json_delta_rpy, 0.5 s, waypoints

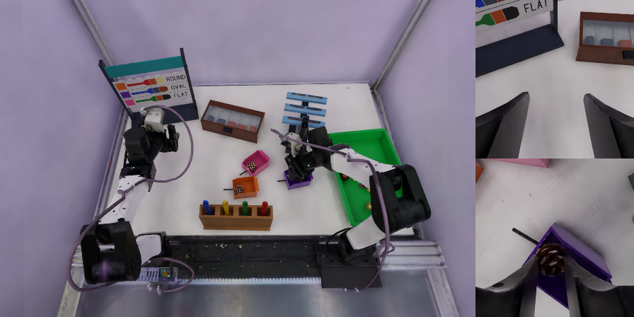R 284 -151 53, 26 52 -81, 74 -65 -18, 28. L 379 291 195, 93 -19 -30, -20 -98 0, 64. Camera -157 29 973, 48 2 -88, 0 -100 -3

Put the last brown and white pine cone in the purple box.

{"right": {"position": {"x": -4.6, "y": -2.0, "z": -6.4}, "rotation": {"roll": -0.4, "pitch": 0.9, "yaw": 0.0}, "grip": 0.00}, "left": {"position": {"x": -1.1, "y": -1.9, "z": -1.2}, "rotation": {"roll": -0.1, "pitch": 0.0, "yaw": -0.6}, "grip": 0.76}}
